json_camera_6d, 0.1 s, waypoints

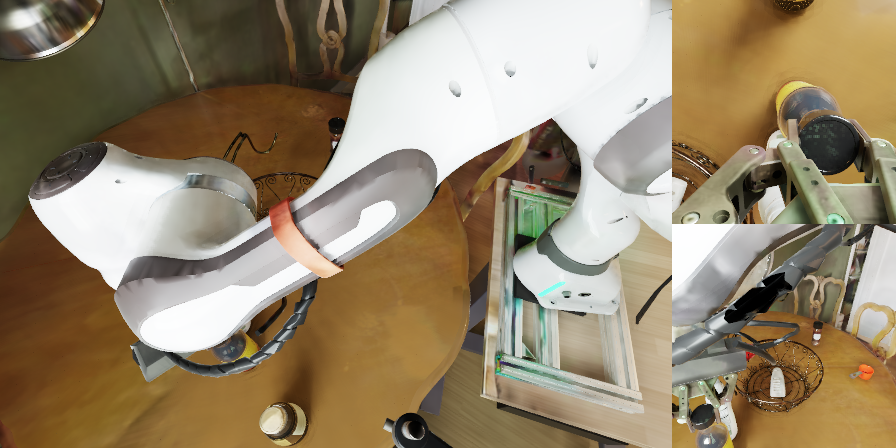R -190 177 531, 10 65 75, -81 49 -33, 39. Camera 732, 0 -54 -84
{"arm": {"position": [-0.190, 0.177, 0.531], "rotation": [0.585, 0.572, -0.575, -0.805, 0.495, -0.327], "gripper": 0.039}}

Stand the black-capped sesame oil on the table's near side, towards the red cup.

{"arm": {"position": [-0.138, 0.126, 0.466], "rotation": [0.581, 0.574, -0.577, -0.807, 0.497, -0.319], "gripper": 0.000}}
